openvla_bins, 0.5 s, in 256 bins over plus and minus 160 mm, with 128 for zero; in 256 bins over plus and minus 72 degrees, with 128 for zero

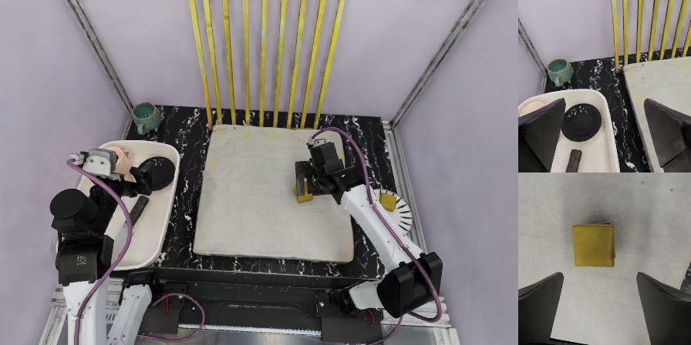R 169 45 900, -9 -6 99, 99 -8 8, 78. L -309 -26 690, 17 -85 51, 98 19 -1, 87. Camera 985, 2 -49 -87

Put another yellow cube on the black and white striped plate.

125 132 135 128 128 127 230 128 128 128 128 128 128 255
